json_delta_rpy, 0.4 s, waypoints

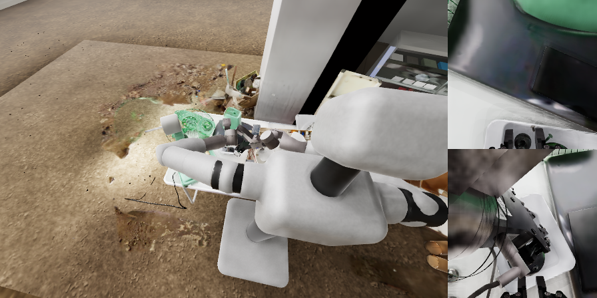R 385 228 46, 17 64 -75, 96 -29 -3, 10. L 415 303 14, 43 13 -89, 25 -97 -2, 23. Camera -181 208 891, 54 10 -84, 18 -98 0

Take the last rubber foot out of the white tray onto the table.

{"right": {"position": {"x": -1.9, "y": -1.4, "z": -2.0}, "rotation": {"roll": -0.3, "pitch": 0.3, "yaw": 0.0}, "grip": 0.13}, "left": {"position": {"x": -2.0, "y": -0.3, "z": 0.1}, "rotation": {"roll": 0.0, "pitch": 0.0, "yaw": 0.1}, "grip": 0.13}}
